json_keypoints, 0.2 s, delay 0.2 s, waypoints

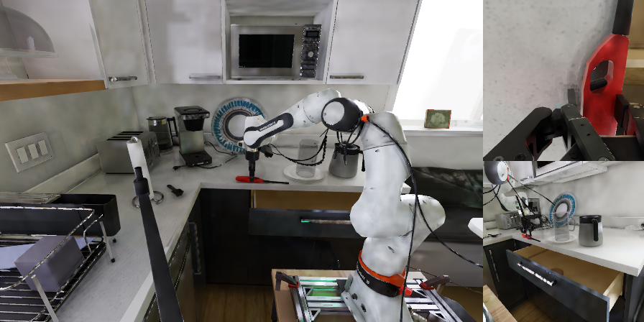R 550 393 19, 1 0 -100, -100 1 -1, 40. Camera -516 425 559, 92 2 -38, 3 -100 0
{"arm": {"points": [549.6, 392.5, 139.4, 580.3, 392.4, 19.6, 520.5, 393.2, 19.2]}}

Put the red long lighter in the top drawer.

{"arm": {"points": [549.6, 392.9, 152.6, 560.3, 392.9, 32.7, 540.3, 393.2, 32.6]}}
